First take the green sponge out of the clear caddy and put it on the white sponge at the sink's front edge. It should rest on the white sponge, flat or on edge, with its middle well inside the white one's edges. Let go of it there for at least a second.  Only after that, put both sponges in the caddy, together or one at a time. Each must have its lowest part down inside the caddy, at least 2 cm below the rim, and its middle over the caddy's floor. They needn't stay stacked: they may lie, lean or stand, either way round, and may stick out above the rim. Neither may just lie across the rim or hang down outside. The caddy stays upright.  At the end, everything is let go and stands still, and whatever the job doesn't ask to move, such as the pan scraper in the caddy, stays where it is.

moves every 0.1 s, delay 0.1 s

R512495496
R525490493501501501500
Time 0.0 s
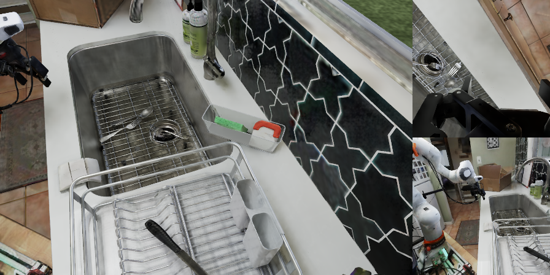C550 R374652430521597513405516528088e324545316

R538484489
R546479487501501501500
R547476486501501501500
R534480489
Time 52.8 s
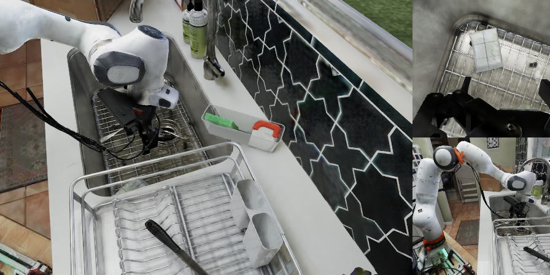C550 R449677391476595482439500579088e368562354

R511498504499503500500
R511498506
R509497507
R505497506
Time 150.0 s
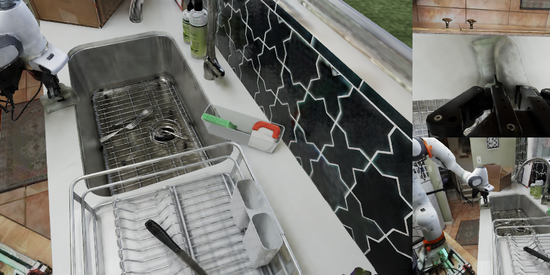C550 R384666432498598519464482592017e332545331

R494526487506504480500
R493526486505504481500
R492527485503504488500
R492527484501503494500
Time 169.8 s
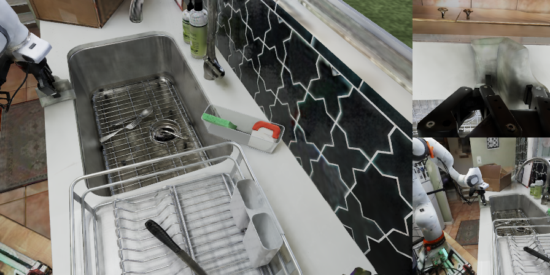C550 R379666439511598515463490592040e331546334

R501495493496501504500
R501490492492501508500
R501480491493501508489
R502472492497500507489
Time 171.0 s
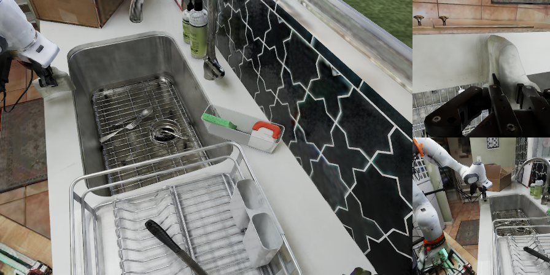C550 R381654437492592538468462587022e327545323

R494511491504499500500
R495511493499499499500
R496511491493499497500
R499512490488499495500
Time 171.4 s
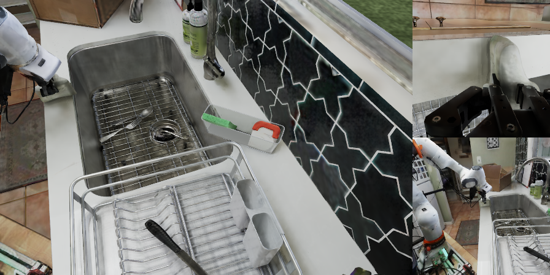C550 R381657434491591542468458585022e328545322

R501513488482500493500
R501514487480501493500
R501510491484501496500
R503507494484502496500
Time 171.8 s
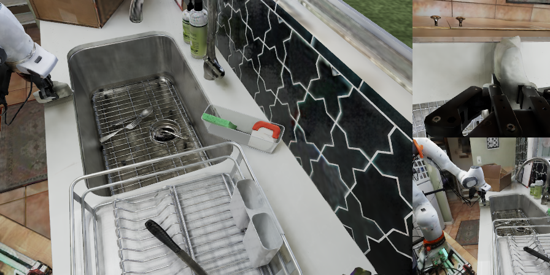C550 R381662431498596528464473589022e327545324

R504505495484502496500
R505504495484502496500
R504505497483502495500
R505505497481502494500
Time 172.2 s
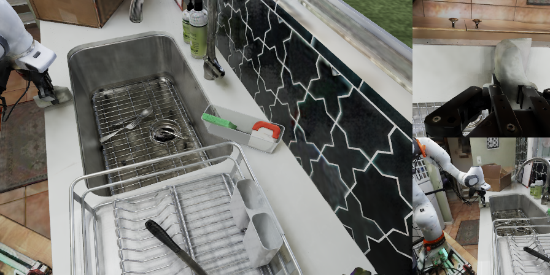C550 R381664428502599515463487592022e328545327

R505505498483502495500
R505505499486502496500
R505504499490502497500
R505503499493502498500
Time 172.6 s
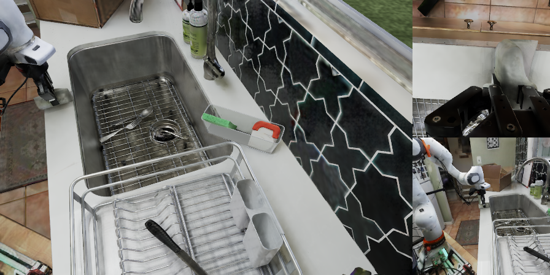C550 R381665428507600502462501593022e330545331

R505502499495503499500
R505501498496503499500
R505501498496502499500
R505501498497502499500
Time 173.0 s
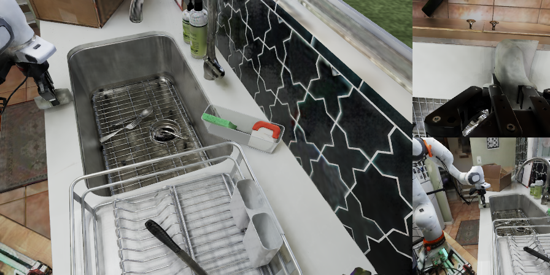C550 R382666428508600500463503593022e330545333

R504501498497502499500
R503501498
R502501499
R501501499
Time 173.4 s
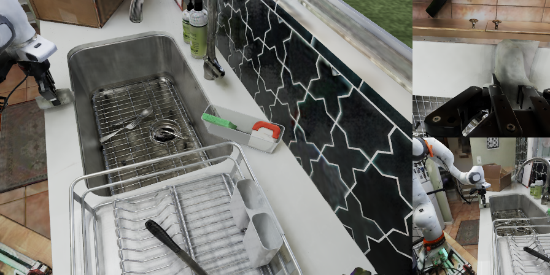C550 R382666428508600497464506593022e331546333

hold
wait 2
R500503501
R499505503
R500505501501499500506
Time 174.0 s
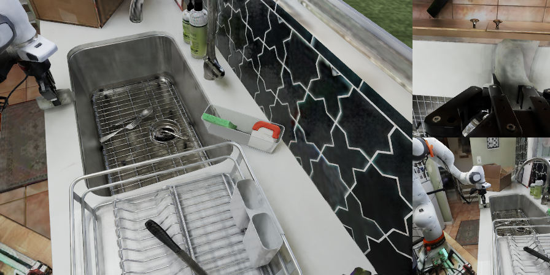C550 R383666428509600497464506593022e331546334

R500505500501499500506
R501505498501499500511
R500505498501499500506
R500505496501499500510
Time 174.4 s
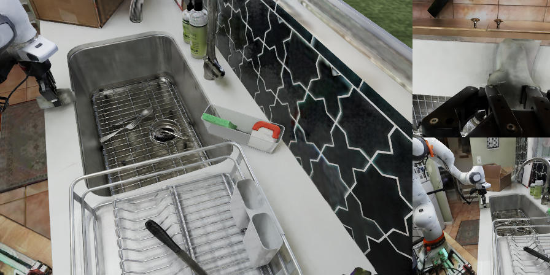C550 R383666428509600496465507593032e331546334

R499505496501499501505
R499505496
R498504497
R498504497
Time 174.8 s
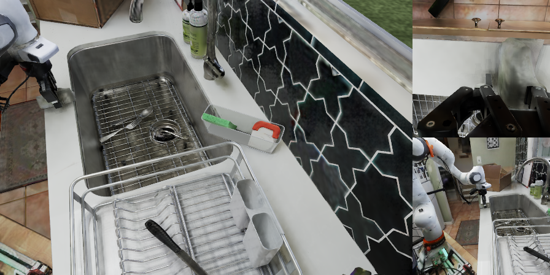C550 R384666427509600496465507593039e332546334

R498504497
R498504497
R498504497
R498504497
R498504497
R498504497
R498504497
R498500499501499500494
R497497501501499500494
R496490503502499501489
R494484505503499501494
R493476508504499502490
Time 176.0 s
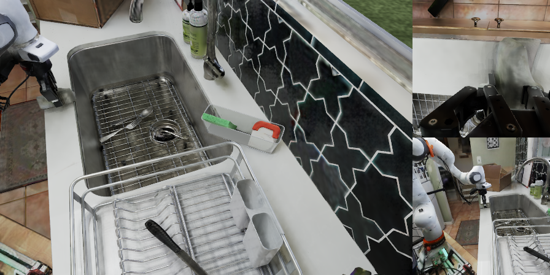C550 R384666428509600497465506593029e332546334

R491470510505499502495
R489465511504499502493
R488463511504498502500
R487467509503498502500
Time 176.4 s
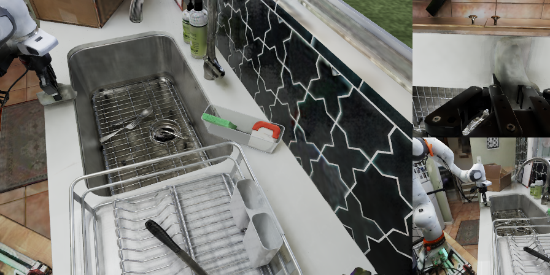C550 R384661430509600498466505594020e331546333

R486471507503497502500
R487479504503497502500
R487484503503498502500
R488487502503498503500
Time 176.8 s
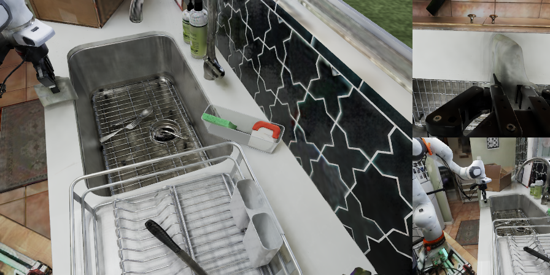C550 R384656432509600498466505594019e330545332

R488488502503498503500
R488488502503498502500
R489488502503497502500
R491488501503498502500
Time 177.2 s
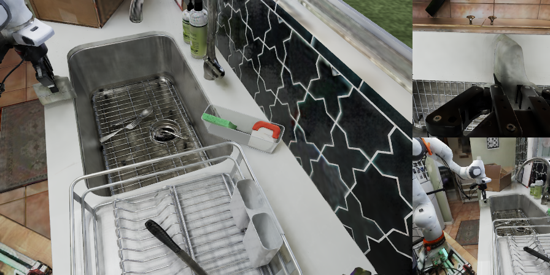C550 R383655432508600498466504594019e330545332

R494491499
R498495498
R500500497
R501504498
